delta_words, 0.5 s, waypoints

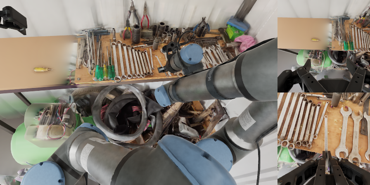R 195 691 583, -11 88 47, 94 -6 34, 7. L -342 328 383, -8 87 48, 98 -1 18, 88. Camera 757, 6 85 53, 100 -7 0

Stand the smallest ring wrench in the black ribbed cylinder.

R right 24 up 120 away 56 tipnear 1 ccw 34 tipright 32 close 7
